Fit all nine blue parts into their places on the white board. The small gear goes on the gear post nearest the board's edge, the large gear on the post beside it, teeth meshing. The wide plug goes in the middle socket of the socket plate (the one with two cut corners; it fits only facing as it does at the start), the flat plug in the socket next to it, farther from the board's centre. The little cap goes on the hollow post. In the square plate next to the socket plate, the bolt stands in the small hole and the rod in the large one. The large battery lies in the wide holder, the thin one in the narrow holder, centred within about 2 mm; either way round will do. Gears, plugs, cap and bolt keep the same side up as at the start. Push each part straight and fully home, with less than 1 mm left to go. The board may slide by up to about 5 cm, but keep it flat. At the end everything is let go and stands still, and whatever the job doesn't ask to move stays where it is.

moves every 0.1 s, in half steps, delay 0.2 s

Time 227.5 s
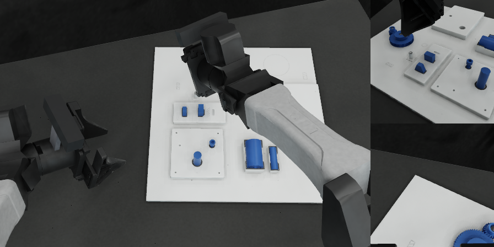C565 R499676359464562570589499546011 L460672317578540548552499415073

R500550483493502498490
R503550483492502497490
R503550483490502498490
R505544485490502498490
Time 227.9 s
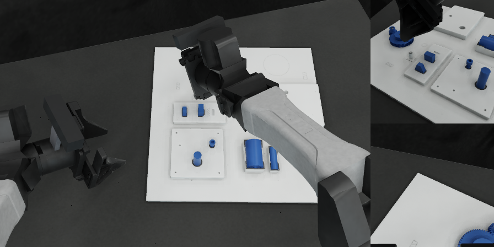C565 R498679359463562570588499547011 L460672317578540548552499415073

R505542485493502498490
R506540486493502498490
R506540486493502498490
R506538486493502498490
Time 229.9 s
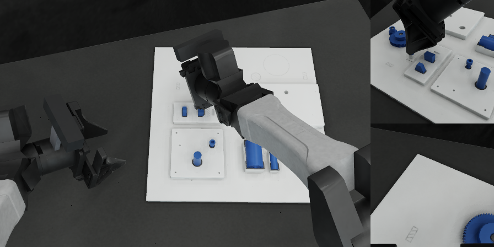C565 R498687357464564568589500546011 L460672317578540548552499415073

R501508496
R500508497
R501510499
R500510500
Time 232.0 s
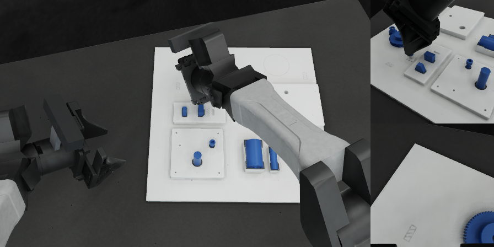C565 R498688358469573560589500546011 L460672317578540548552499415073

R499498501500500500519
R497474503506500503518
R496440507511500506500
R494398511520500509500
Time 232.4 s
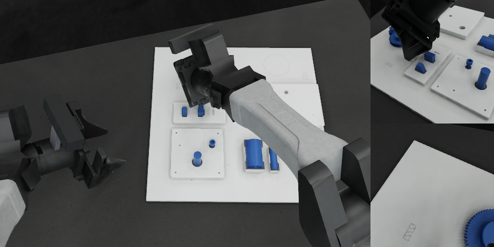C565 R498690358469574560589501545030 L460672317578540548552499415073

R493366513524498510500
R493346513527498513500
R494352511527498513500
R494348511527498513500
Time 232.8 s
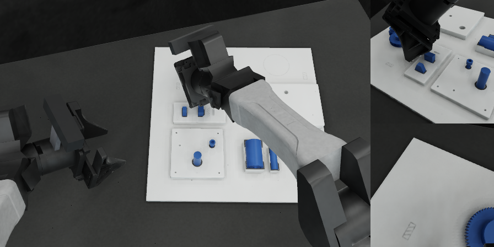C565 R498689358469574560589501545029 L460672317578540548552499415073

R497362508525500512500
R497374506524500510500
R507382487517500506518
R516388471508498503518
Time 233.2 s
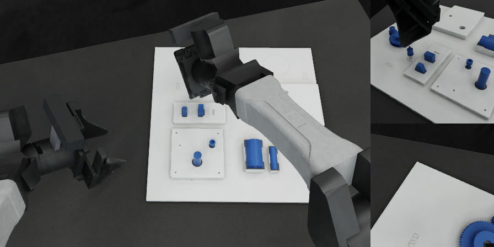C565 R498679359467569564589501545029 L460672317578540548552499415073

R516398471507498502508
R519412462503498500511
R522426459499498499515
R523434455496498496506
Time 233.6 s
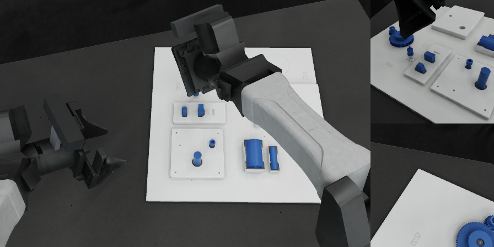C565 R498672357467569565589501545050 L460672317578540548552499415073

R522434459
R523422458499498499500
R525410454500498497500
R520412464
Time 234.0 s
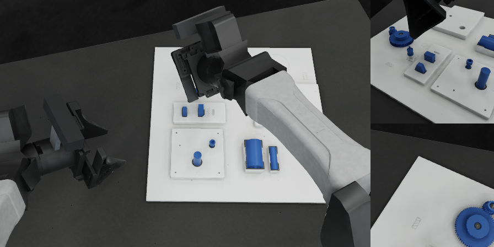C565 R501672353469573560589501545059 L460672317578540548552499415073

R515416475507498502500
R507422487510498504500
R504426490513498504500
R503424494513498504500
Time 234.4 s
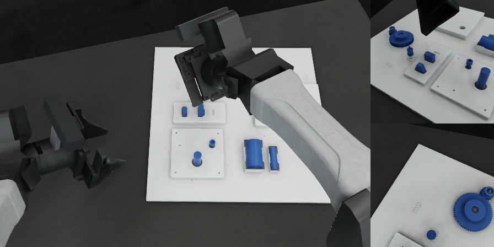C565 R503670348471577557589501545059 L460672317578540548552499415073

R504424496514498506500
R503428497514498506500
R501440499513498504500
R500464500507498502500
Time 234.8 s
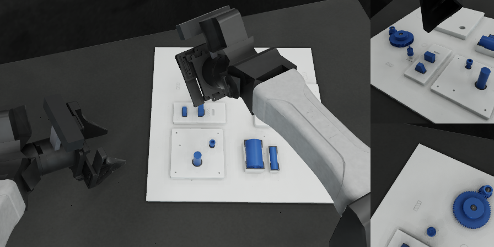C565 R503666347470576557589501545059 L460672317578540548552499415073

R500494500
R500512500
R500516500
R500516500
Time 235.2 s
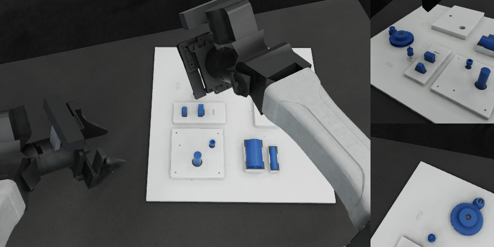C565 R503658347468572561589501545059 L460672317578540548552499415073

R500514500
R500514500
R499514501
R499512501
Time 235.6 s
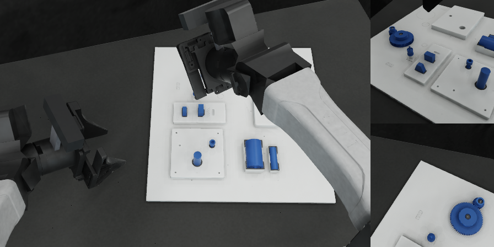C565 R504659347468572561589500546059 L460672317578540548552499415073

R499512501
R499512501
R499510501
R499506501
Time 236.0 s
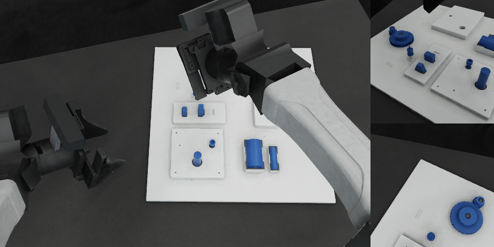C565 R504659347469573561589500546059 L460672317578540548552499415073

hold
hold
R499496501
hold
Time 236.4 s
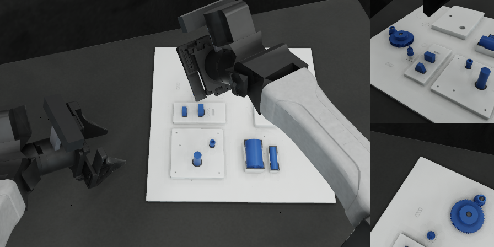C565 R504661347469574560589500546059 L460672317578540548552499415073

hold
hold
hold
hold
hold
